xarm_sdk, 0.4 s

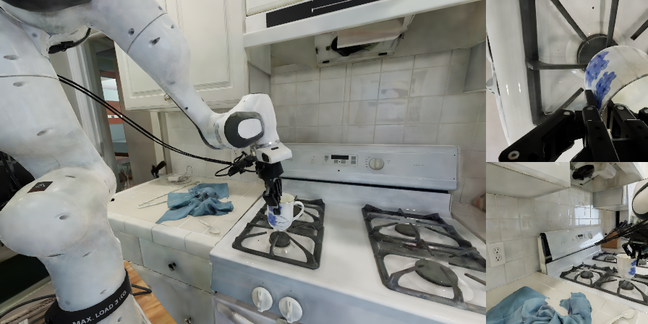R 440 -152 111, 12 -12 -99, 94 32 7, 6. Camera -41 -458 396, 72 66 -22, 67 -74 -4
arm.set_servo_cartesian([439.5, -152.3, 110.9, 175.7, 8.9, 108.1])
arm.set_gripper_position(57)

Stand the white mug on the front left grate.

arm.set_servo_cartesian([436.9, -151.3, 104.3, 176.0, 8.7, 108.1])
arm.set_gripper_position(3)
